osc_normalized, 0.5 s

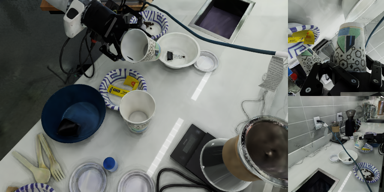R 610 239 141, 50 82 -28, -54 55 63, 79. Camera 959 240 540, -46 1 -89, 1 100 0

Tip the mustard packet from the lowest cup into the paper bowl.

[-0.149, -0.059, 0.009, -0.255, -0.263, 0.142, -0.82]
